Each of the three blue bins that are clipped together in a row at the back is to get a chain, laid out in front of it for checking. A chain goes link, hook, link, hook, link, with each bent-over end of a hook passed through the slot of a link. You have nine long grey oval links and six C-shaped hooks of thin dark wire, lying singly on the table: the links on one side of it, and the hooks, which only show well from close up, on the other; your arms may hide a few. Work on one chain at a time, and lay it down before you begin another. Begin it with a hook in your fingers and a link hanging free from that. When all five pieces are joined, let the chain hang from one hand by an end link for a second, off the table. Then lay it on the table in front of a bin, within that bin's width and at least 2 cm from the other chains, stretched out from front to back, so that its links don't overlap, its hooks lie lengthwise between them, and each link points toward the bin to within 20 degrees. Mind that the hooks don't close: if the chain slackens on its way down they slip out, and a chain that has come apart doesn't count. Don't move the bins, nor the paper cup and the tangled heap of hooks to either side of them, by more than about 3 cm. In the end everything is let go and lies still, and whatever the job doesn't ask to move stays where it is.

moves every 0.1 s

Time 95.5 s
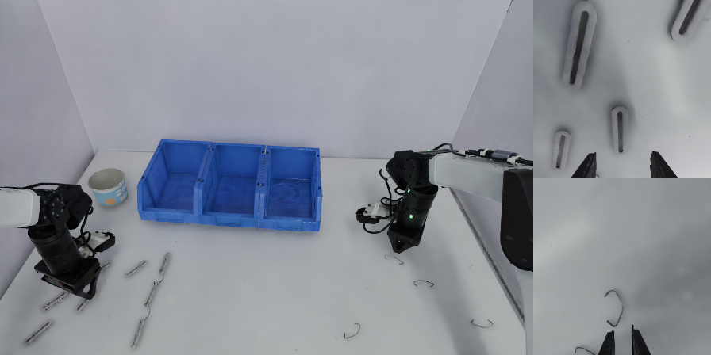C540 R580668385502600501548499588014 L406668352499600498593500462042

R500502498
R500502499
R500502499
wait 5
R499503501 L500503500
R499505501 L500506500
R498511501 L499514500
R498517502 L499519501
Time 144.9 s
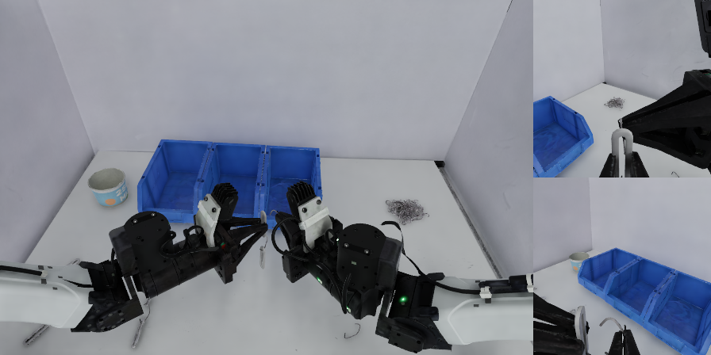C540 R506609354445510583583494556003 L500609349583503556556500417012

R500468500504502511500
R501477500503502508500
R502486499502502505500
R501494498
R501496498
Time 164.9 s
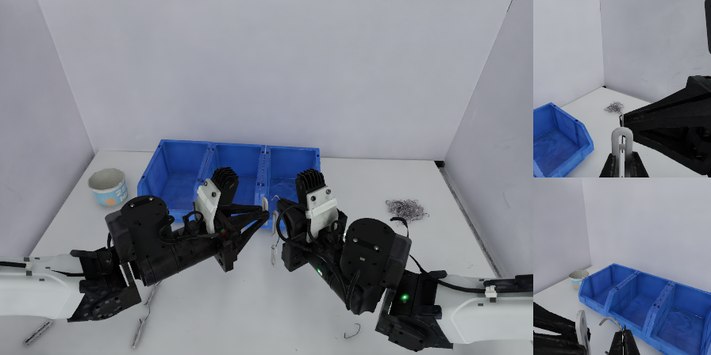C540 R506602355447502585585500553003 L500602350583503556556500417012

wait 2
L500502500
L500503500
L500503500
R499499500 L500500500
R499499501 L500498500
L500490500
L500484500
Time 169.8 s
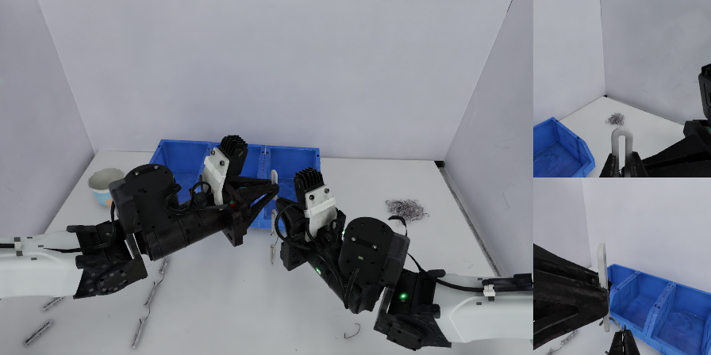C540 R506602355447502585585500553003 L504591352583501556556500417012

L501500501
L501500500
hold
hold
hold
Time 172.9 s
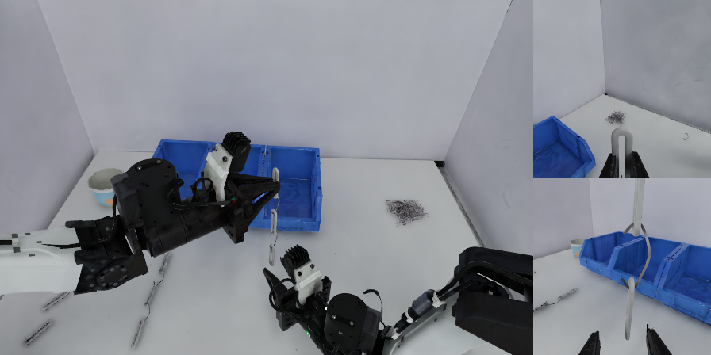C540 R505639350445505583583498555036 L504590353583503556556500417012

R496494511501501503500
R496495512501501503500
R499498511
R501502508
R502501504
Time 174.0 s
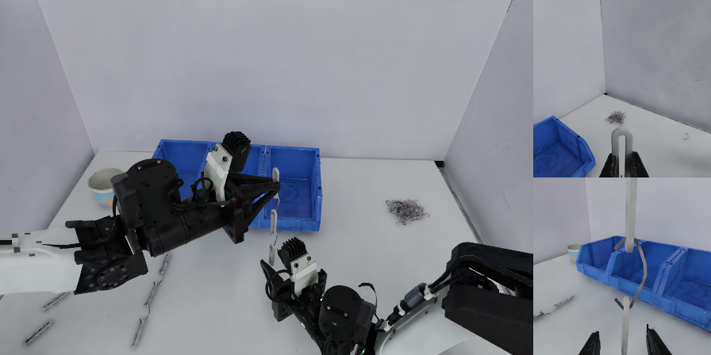C540 R503637354446503584584499554036 L504590353583503556556500417012

hold
R500499500500500500469
R500499500500500500469
R500500500500500500481
hold
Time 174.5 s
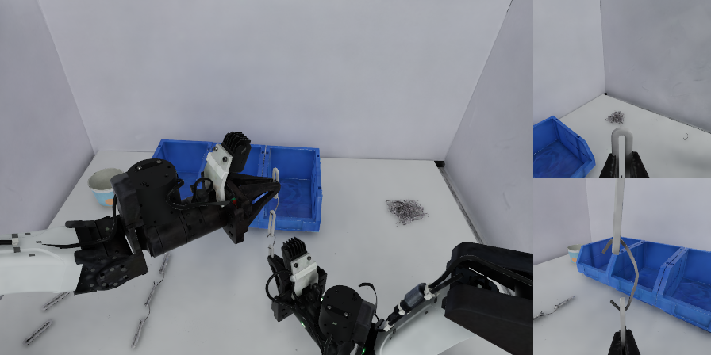C540 R503637354446503584584499554003 L504590353583503556556500417012

hold
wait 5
R501500499 L498500500
R502501499 L498501501
R505501497 L495502503
R507502495 L493504504
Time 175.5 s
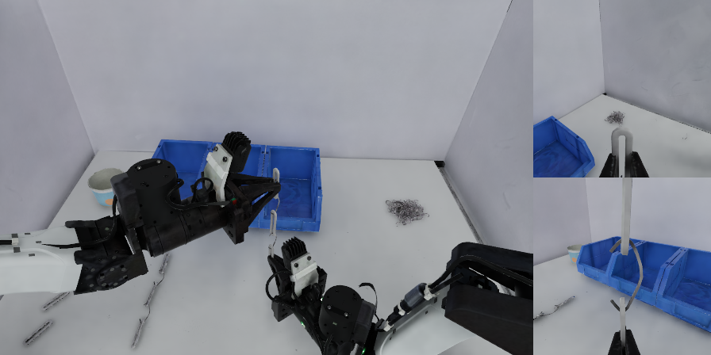C540 R503637354446503584584499554003 L504590352583503556556500417012

R511502493 L490506505
R515504491 L486509509
R517504489 L483514510498499500500
R517502488 L481516511497499500500
R513499486497500499500 L480517512493498500500
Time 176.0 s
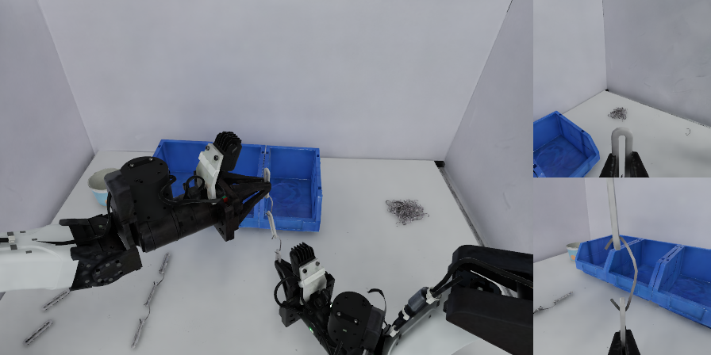C540 R507639352446503584584499554003 L500593356583505556556499417012

R509497484496500500500 L479519513490497501500
R501501480489500500500 L478527516484495502500
R496510477483501499500 L477539517478494505500
R490520474474501497500 L477552519473492507500
R486525474468502497500 L476559520470492508500
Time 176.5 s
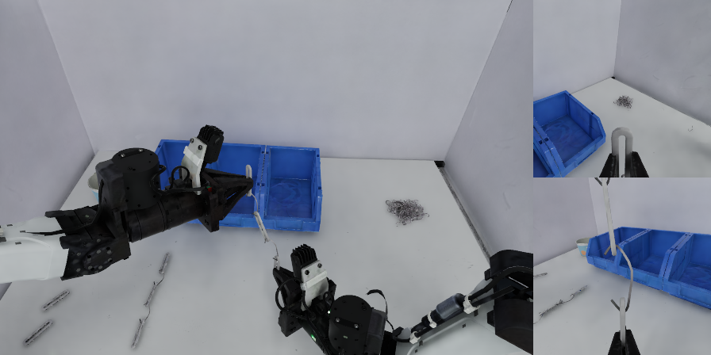C540 R504637346443513581582510556003 L492598362579515560561486422012

R480528476463503496500 L478562519469492508500
R479530475460504496500 L480565519469492508500
R479534475458504494500 L484567518468492508500
R480537472457503493500 L486569517468492508500
R478537472456502493500 L487569515468492508500
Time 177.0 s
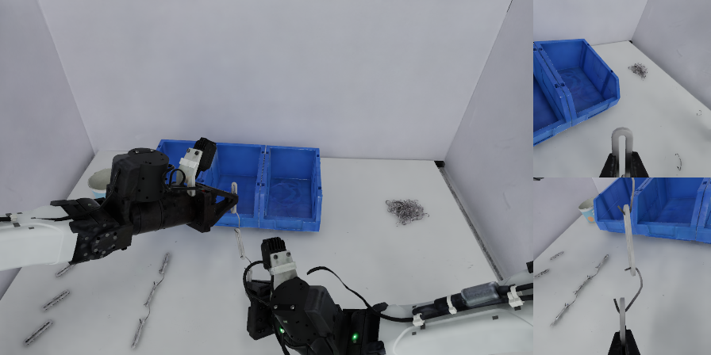C540 R492640340444544570583534545003 L485615369571539558570467437012

R477539471456501493500 L487567513468492508500
R476545472455500492500 L487566510468492508500
R478546473454499491500 L486566508468492508500
R480542475455499492500 L484566504468491508500
R482537480457500492500 L483565502469492508500
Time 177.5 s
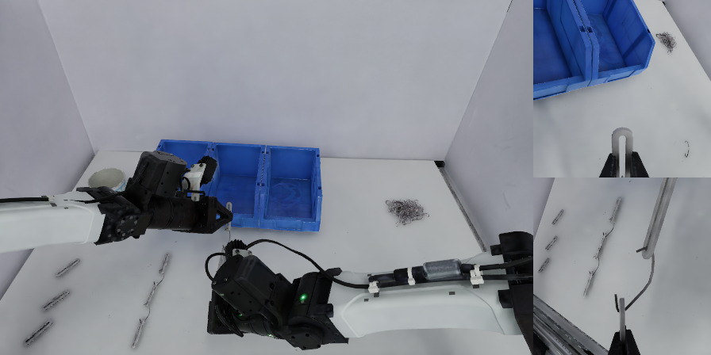C540 R477648333443571541582551525003 L481633375563561548578454458012

R488537483461500493500 L482563500471492507500
R490537483464500493500 L482561499474493506500
R495539482469499493500 L482559497477494506500
R497537484473499494500 L483556496479495505500
R499535486479499495500 L486552496483496504500
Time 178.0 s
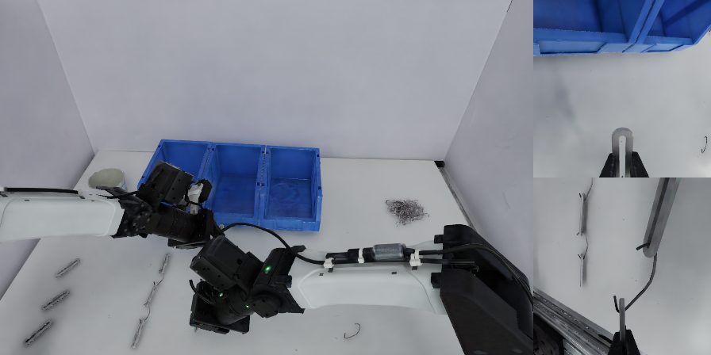C540 R470658332445583513584554505003 L476651376556575535583450476012

R501533488482499495500 L487549497485496504500
R501530489486499496500 L490545497488497503500
R501529490489499496500 L491543496490498503500
R503525491492499497500 L492537497493498502500
R502522493494499498500 L493533497495498501500
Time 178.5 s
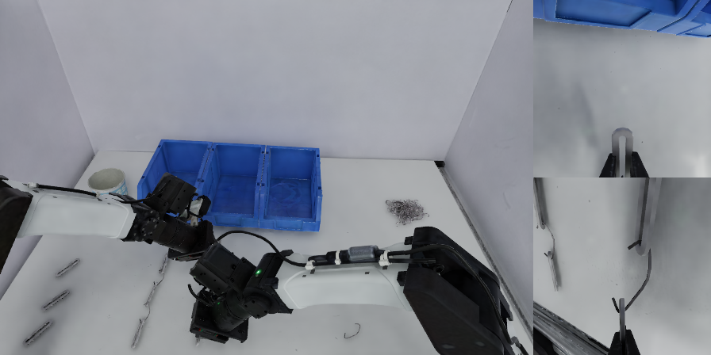C540 R470668331448585503585552498003 L475661375553580528585449483012

R501518494496499499500 L493529498497498501500
R502518493496499499500 L492530497497499501500
R503517492497499498500 L492529496497499502500
R505518491497499497500 L492528495496499502500
R506517491497499497500 L492526495496499502500
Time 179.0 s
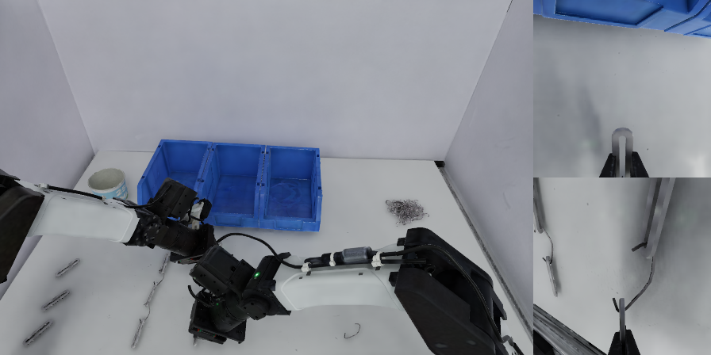C540 R468670331446584503584554498003 L475665376554579529584448483012

R507517491497499496500 L491524494496499502500
R508517490497499496500 L491523494496499502500
R508517490496499496500 L491522494496499502500
R509517490496499496500 L491522494496499503500
R509517490496499495500 L491522494496498503500
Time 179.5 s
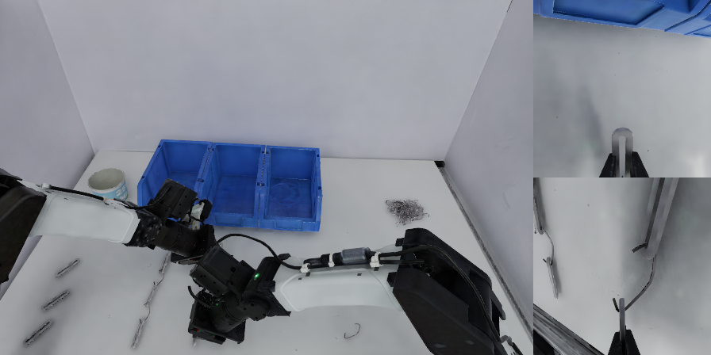C540 R468670331446584503584554498003 L475665376555579529584448483012

R509515490497499495500 L490522494496498503500
R506511491497499496500 L491519494497498502500
R505506494498499497500 L493513496497499502500
R503502498 L497506498
R502500500
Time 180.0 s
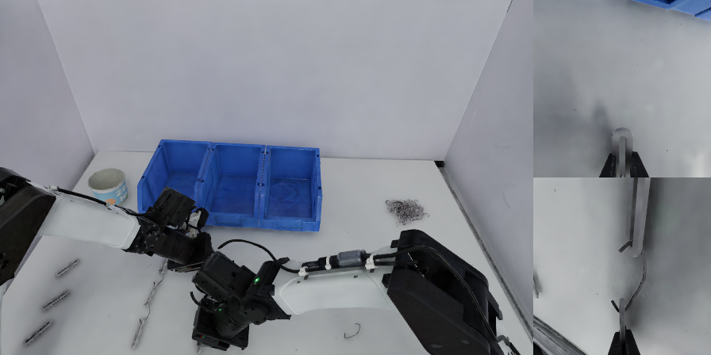C540 R470674329448586500586552497003 L473671375553581527585449486012

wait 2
R499499502
R499498502
R498498502
R498498502
R498498502
R498498502
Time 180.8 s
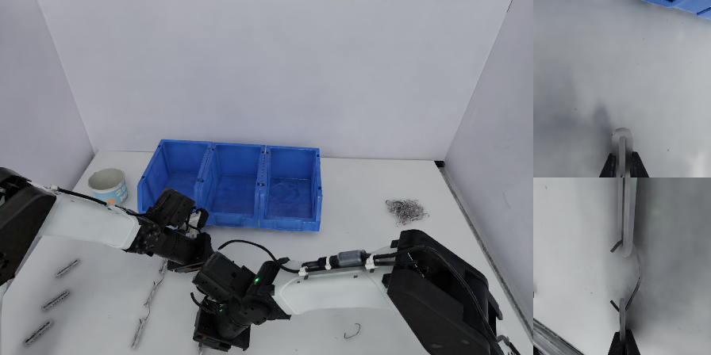C540 R471674329449586499586550496003 L473671374553581527585449486012

R498498502
R498498501 L501498500
R498497501
R498497501
R498498501
R498497501
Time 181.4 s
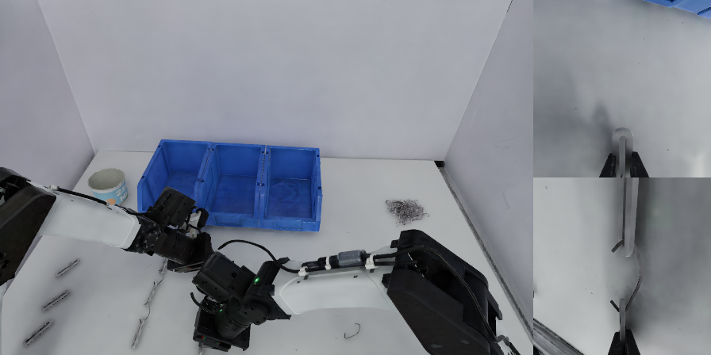C540 R471674329449586499586551496003 L473671374552581526585449486012

R499498501
R499498501
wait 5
R500499500501500500507
R500499500501500500507
R500498496501500500506
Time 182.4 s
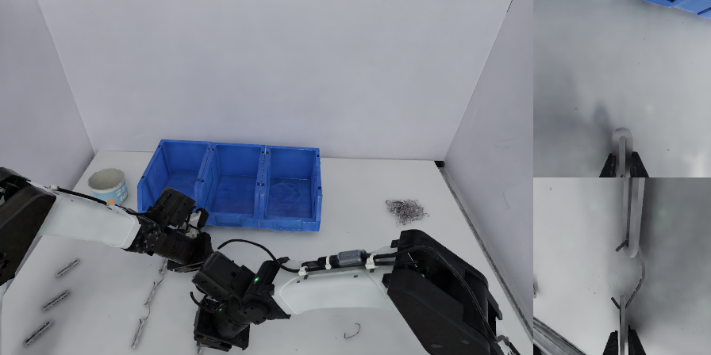C540 R470674329449586499586551496009 L473671374552581526585449486012

R500498492
R499498485
R499498479
R500495476
R503492476
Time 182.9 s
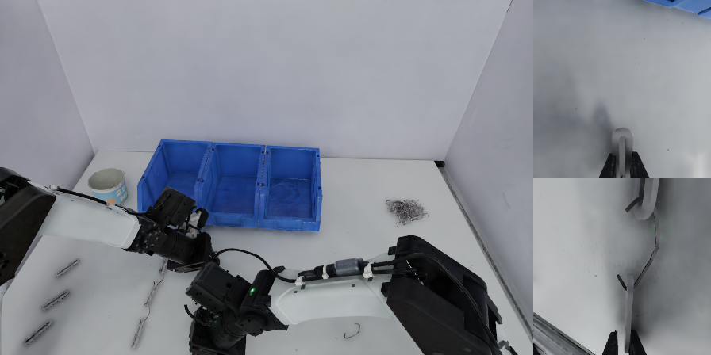C540 R469675324449586499586551498010 L473671374552581526585449486012

R508477482
R512464486
R514451492 L500499501501500500509
R516445495 L500499501501500500509
R520459502500504499505 L499497500501500500507
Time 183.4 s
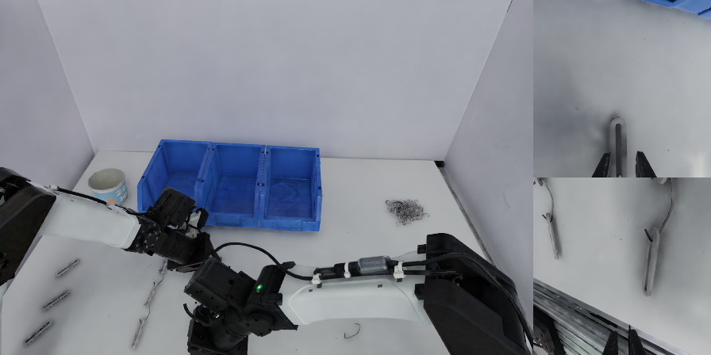C540 R470663320448585499585552499010 L472671375552581527585450486020

R523476508499505497505 L498494499
R533487523498510495500 L495486496
R543491535498514494500 L493478493
R562488554497520493500 L490467487
R577484565497524491500 L488461482
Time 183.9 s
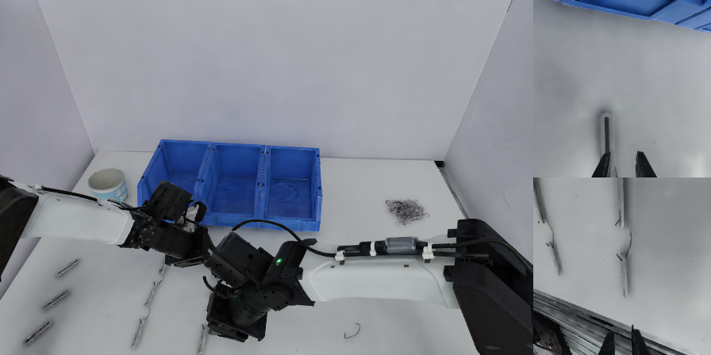C540 R481658331452587503587548488014 L472663374553579529584449485021

R589484567497527490500 L486469480
R597487564496529489500 L486480479496500502500
R605493552494530488500 L481497485495501505522
R609497544493530488500 L476507491495501508522
R612500533492530488500 L460510502498503514514
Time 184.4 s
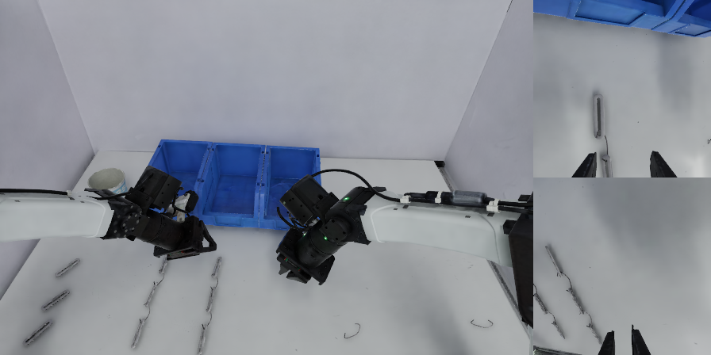C540 R514653358464592515580539455014 L468654371552580529585450485042

R614501525491531488500 L447506512501506517500
R614503514490531488500 L428502520503510523500
R614504505489531489500 L414501524503513527500
R612505492488531489500 L403506516499518531500
R610506483488531490500 L397513507495521533500
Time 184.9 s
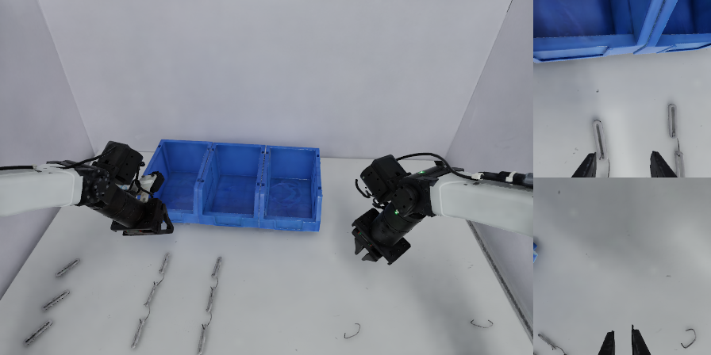C540 R555653368480597517559526424014 L440651383533589532594473478042

R605507472487531491500 L395522493489525533500
R601509464486531491500 L395527482484527531500
R594512455485531492500 L400529472480529527500
R588515448485531493500 L407528468479529523500
R577519443485529494500 L424530466479527518500
